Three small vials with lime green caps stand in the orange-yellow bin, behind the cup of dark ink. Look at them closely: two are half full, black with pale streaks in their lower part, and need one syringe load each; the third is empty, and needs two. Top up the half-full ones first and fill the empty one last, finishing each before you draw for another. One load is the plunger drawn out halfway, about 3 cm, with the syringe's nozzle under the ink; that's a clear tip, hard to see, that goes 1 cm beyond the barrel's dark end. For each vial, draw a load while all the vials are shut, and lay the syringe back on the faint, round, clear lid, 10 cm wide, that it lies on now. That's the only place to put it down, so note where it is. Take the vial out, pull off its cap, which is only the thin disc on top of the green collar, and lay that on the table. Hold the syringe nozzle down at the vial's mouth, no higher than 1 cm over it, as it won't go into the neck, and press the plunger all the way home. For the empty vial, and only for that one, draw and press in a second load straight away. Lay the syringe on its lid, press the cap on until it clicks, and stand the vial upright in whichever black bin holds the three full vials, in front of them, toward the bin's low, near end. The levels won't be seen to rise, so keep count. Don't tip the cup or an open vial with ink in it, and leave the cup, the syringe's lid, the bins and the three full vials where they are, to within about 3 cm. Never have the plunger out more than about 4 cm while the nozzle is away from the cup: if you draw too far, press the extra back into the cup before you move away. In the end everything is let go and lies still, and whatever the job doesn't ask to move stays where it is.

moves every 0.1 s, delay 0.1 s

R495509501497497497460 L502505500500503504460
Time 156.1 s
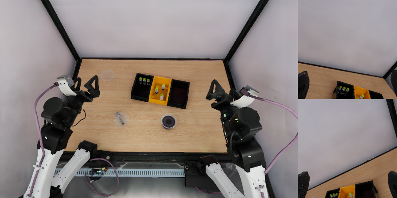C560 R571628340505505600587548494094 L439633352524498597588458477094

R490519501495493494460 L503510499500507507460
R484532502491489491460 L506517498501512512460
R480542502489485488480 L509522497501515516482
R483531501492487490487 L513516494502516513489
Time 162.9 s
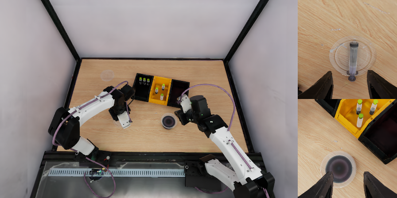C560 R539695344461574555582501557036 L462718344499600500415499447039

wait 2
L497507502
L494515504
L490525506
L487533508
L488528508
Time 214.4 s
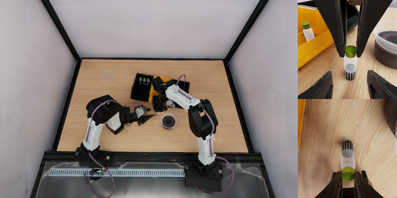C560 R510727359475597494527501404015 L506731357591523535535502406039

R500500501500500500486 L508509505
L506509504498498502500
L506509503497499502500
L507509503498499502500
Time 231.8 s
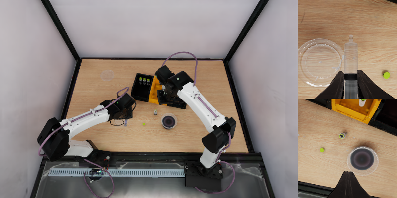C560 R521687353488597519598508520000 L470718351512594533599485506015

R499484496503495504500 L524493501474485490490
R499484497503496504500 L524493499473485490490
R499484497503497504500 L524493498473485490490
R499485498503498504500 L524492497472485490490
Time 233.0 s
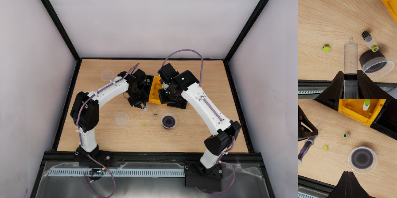C560 R521682352483596521596511525000 L494712358536591482583477551015

R500503501 L526486497469485490490
R500503501 L526486497469485490490
R500503501 L524487497470485490490
R500503501 L518488495475488493490
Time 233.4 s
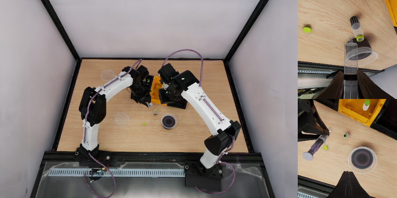C560 R521682352483596521596511525000 L502710359548582467574483565015

R500503501 L516488496476489493490
R500503501 L514489497478490493490
R500503501 L514490499479490493490
R500502500 L511492500481491495490
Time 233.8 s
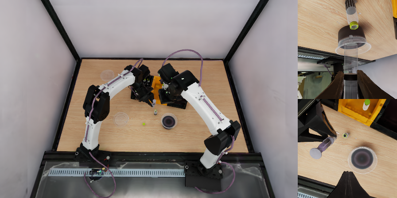C560 R521682352484596521596511525000 L508709359557571458567490574015

L510494500484492496490
L508497500486494496490
L507499500488494497490
L507502501489495497490
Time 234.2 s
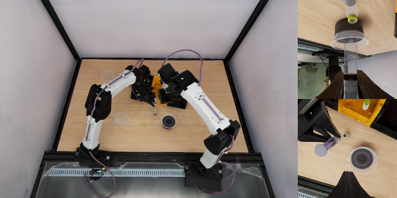C560 R521683352484596521596511525000 L510708359560567456564494577015

L506501502490496498490
L504501501491496498490
L503499501492497498490
L503497501493497498490
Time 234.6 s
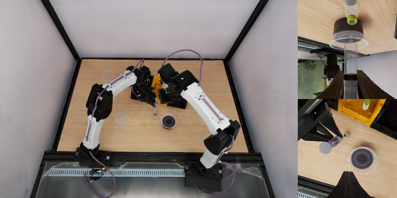C560 R521683352484596521596511525000 L511710359561565454562496578015

L502497501494497498490
L502497501494497498490
L502497501495497498490
L501498501496498499490
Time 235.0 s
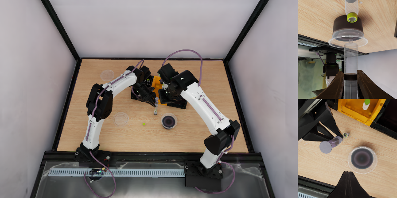C560 R521683352484597520596511525000 L511709359562563453561498579015

hold
hold
hold
hold
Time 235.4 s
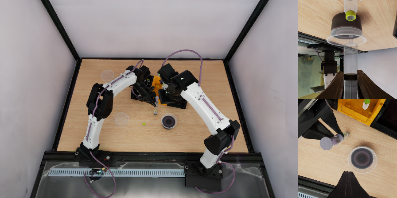C560 R521683352484597520596511525000 L512709359564561453560499580015

hold
hold
hold
hold
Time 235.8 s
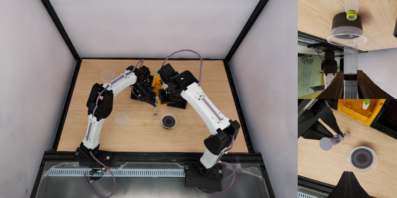C560 R521683352484597520596511525000 L511709359563561453560500580015

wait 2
R495501505 L500502501
R490503509 L500505501
R485505513 L500508502
R481506517 L500510502
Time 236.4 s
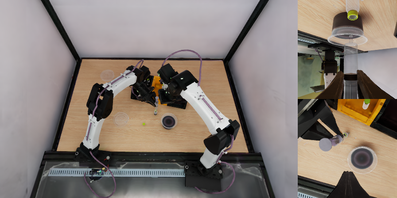C560 R520684353484597519596510525000 L511709359563561452560500580015

R482503516 L500511502
R482500514 L500512503
R484499512503501502500 L500513503
R485498511503501502500 L500514502
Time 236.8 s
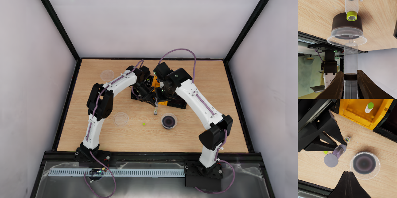C560 R517686356485597519596510525000 L512709359563561452560500580015

R487500511 L500513502
R486500511 L500513502
R486500511 L499514501
R487499510 L499514501
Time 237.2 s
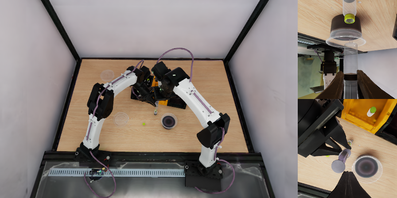C560 R515687358485597520596510525000 L512710360564561453560499580015

R489498508 L499513500
R491498506 L499512500
R492498504 L498511500
R492497504 L498511500
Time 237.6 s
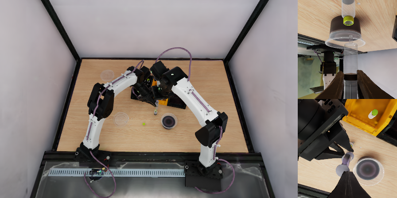C560 R513687360485597520596510525000 L512711360564561453560499580015

R493497504 L498511500
R493497505 L499510500
R494498504 L499506501
R496499503 L500503501
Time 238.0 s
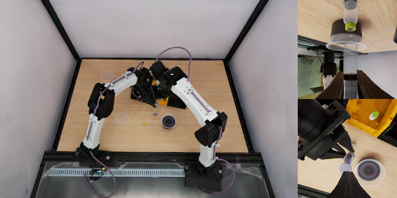C560 R512686360484597521596511524000 L512713360563561452560501580015

R498500501
hold
hold
hold
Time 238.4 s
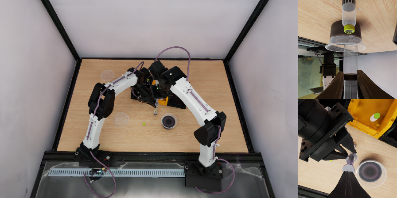C560 R511687361484596521596511524000 L512714360563561453560500580015

L498500499
L497500498
L498500498
L499498500
L500496501
L500496501
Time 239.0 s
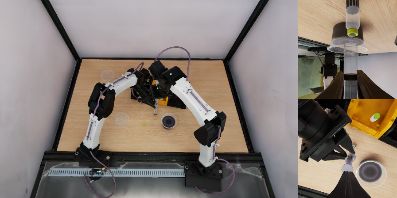C560 R511687361484596521596511524000 L511715360563561452560501580015

L500496501
L500496501
L500496501
L500496501
L500496501
L500496501
L500496501
L501496500
L501496500
L502494501
L502492501
L502492501
L502493501
L501494499
L501495499
L501495499
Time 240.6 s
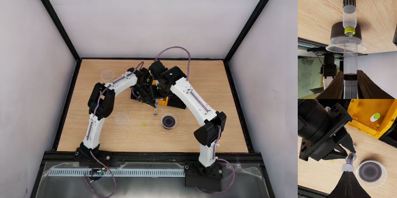C560 R511687361484596521596511524000 L511714360563561453560500580015

L501495499
L501496499
L500497498
L500498498
L500498498
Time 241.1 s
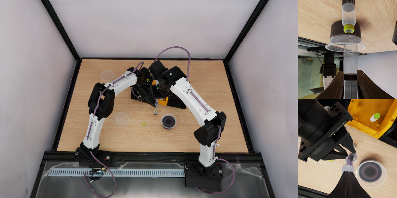C560 R511687361484596521596511524000 L511713360563561453560500580015

L501498499
hold
hold
hold
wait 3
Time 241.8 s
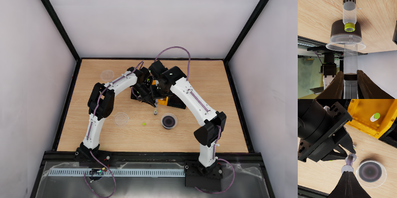C560 R511687361484596521596511524000 L511713360563561453560500580015

hold
L500502499
L500503498
L500503498
L500504498
L500505499
L499506499
L499506499
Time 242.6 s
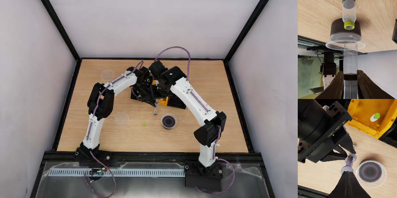C560 R511687361484596521596511524000 L511712360563561453560499580015

L499506499
L500506498
L500505499
L500503500
hold
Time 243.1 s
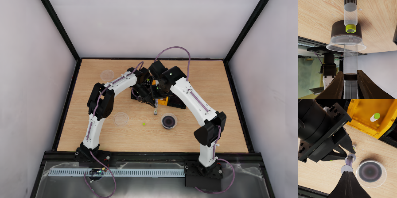C560 R511687361484596521596511524000 L511713360563561453560500580015

hold
hold
R500504500
R500509500
R500513500
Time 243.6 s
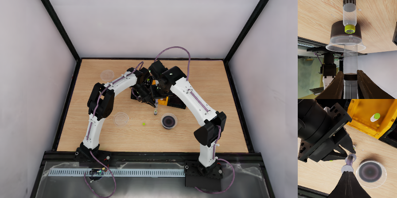C560 R511687361484596521596511524000 L511713360563561453560499580015

R500515499
R500511499
R499507500
R500508499
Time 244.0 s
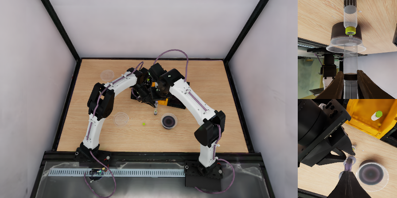C560 R511691361484597521597511524000 L511714360563562453560500580015

R500511499 L501498499
R500514499 L501498499
R501516499 L502497499
R501519499 L502497499
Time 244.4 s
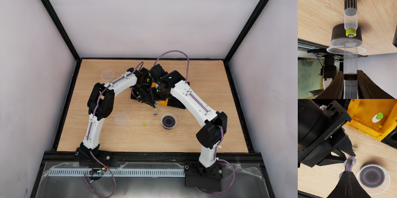C560 R511692361483596523596512524000 L511714360562563453560500580015

R501520499 L502496499
R501520499 L502497499
R501520499 L502497499
R501519499 L502497499
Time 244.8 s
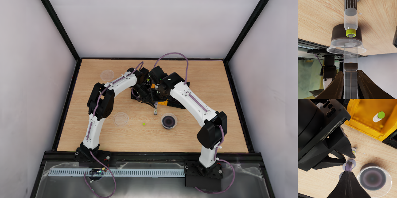C560 R511695361483596523596512524000 L511714360562563453560500580015

R501519498 L502497499
R501516498 L502497499
R502516498498500498500 L502497499
R502516497497500497500 L502497499
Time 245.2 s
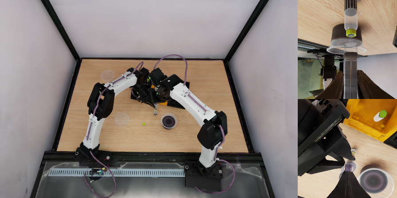C560 R511698361483596523596512524000 L511714360562563453560500580015

R502515497497500497500 L502497499
R502515496497500497500 L501497500
R502515497497500498500 L501498500
R502515496496500498500
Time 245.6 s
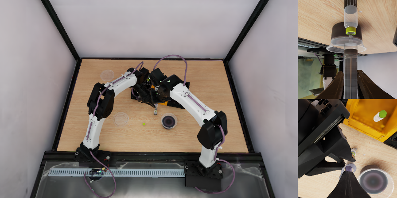C560 R511699361483596523596511524000 L511714360563562453560500580015

R502514496496500498500
R502513496496500498500
R502512497497500498500
R502511497497500498500
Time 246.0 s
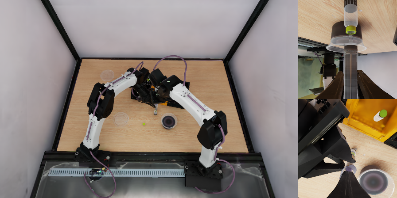C560 R511700361483596523596511524000 L511714360563561453560500580015

R502509497497500498500
R502508497497500498500
R502508497497500498500
R502508497497500498500
R502508497497500498500
R502508497497500498500
R502508497497500498500
R502508497497500498500
R502508497497500498500
R502508497497500498500
R502500498497500498500
R502492499497500498500
R510485493497500498500
R519478486
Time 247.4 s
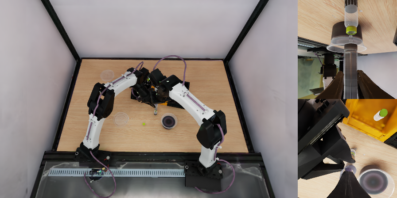C560 R511700361484596522596510524000 L511714360563562453560500580015

R530477477
R538474467
R542474464 L499503501
R534477471505495503536 L495496501
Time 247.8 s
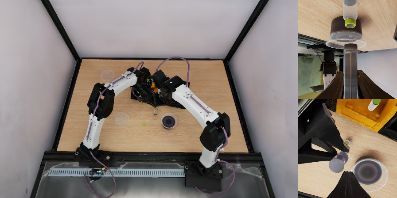C560 R518699355488598517597508524000 L512712359565559452560500580015

R523480479511491506536 L491490500503501504490
R521486479515486507527 L485489499509504507490
R518487483520482509500 L478491497516507510490
R518488484523480511500 L470501494521510513490
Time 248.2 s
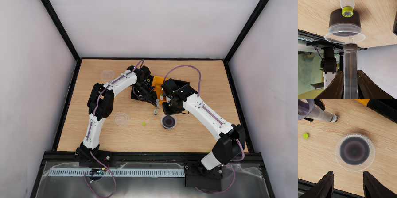C560 R530702342488598516594506532035 L512707359565560452561497579015

R518488485526478511500 L464510494525512515490
R509483496522483510500 L468517495520509515490
R507483497523481510500 L466525495520509516490
R508486496523480510500 L466529497521510517490
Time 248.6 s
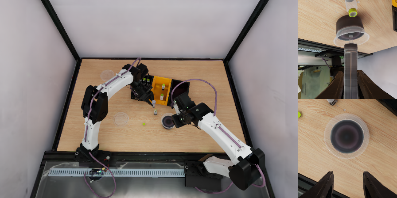C560 R537705334480595526588506546035 L506705358559570459567487573015

R507489496519484508500 L471526498519509515490
R510487491521482508500 L471522500522510514490
R508485492523479509500 L470522501525511514490
R507489493519483508500 L473521502521509514490
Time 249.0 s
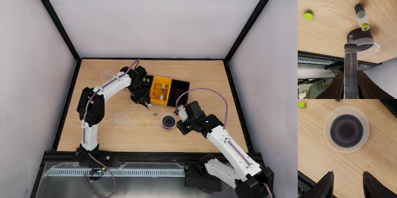C560 R543708328472590533581504559035 L500708355550579465573483566015

R500483500516487507500 L471521503523510514490
R491478508513490506500 L469522505525511515490
R491481511509494505500 L463527502527512517490
R492481510509496504500 L461525503530513517490
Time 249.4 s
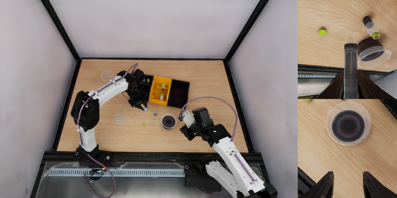C560 R546708325466586537574501567035 L494711353541587474580479556015

R493481510509497504500 L462523506531513517490
R494480510509498504500 L462522509532513517490
R494482509508498504500 L463522511532513517490
R495484508507499504500 L462523512533513517490
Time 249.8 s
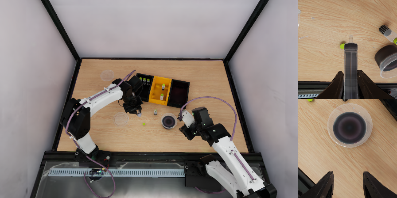C560 R545708326464585537573500569035 L485715349530595492589476539015

R497485507505500503500 L462522512533512517490
R498489505503500502500 L463520513533512517490
R500495503 L464518515534511517490
L464516516534511517490
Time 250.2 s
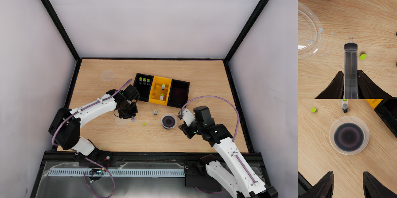C560 R544703328461582542572499569035 L476720346522597510595477521015

R501503499 L463516516534511517490
R501503499 L463514516534510517490
R501503499 L465512517533509516490
R501502498 L469510518531508516490
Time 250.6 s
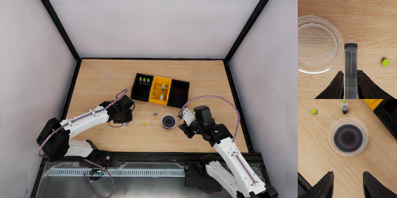C560 R544703328461582542572499569035 L468724344516594530598482503015

R501502498 L473507519528506514490
R501502498 L479504519522503512490
R501502498 L480503518520501511490
R501502498 L481502517519500511490
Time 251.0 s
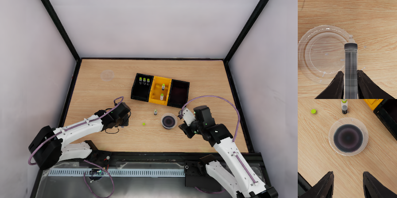C560 R544703328461582542572499569035 L464726344515590542599486494015

R501502499 L479505514518500511490
R501502498 L478505513518500511490
R500502498 L478504513518500511490
R500502498 L479503513518500510490
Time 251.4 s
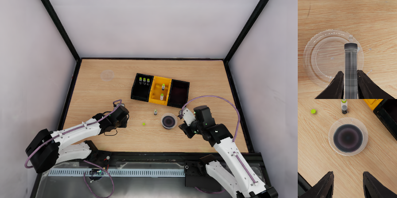C560 R544703328461582542572499569035 L461727345514586549599490489015

R500502499 L482501513515498509490
R500502499 L485500514513497509490
L487500514511496508490
L487501513510496508490
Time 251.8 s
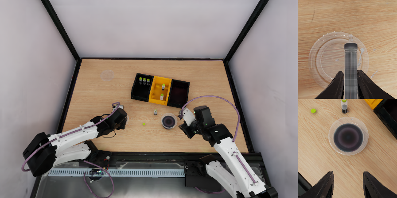C560 R544704328461582542572499569035 L460727345515583553599492485015

L486502512509495508490
L486502512509495508490
L486502510508495508490
L488501509507496507490
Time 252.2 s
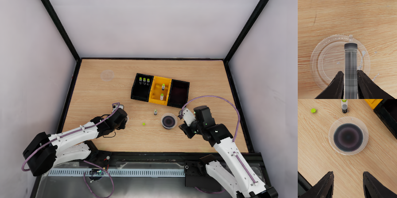C560 R544704328461582542572499569035 L459728346512582556599495485015

L490499508506496505490
L493498506505497503490
L495498504503498502490
L496499502
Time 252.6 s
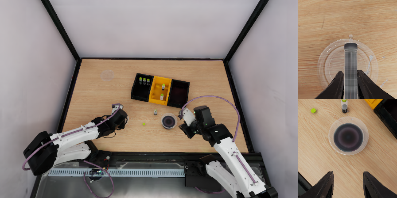C560 R544704328461582542572499569035 L457728347508579560599499487015

hold
hold
hold
hold
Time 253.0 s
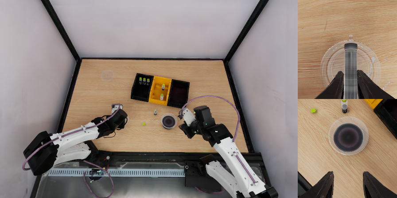C560 R544704328461582542572499569035 L457728348507579561599501488015

L500506499
L501511500
L501511500
L502511501
L503508502
L503508502
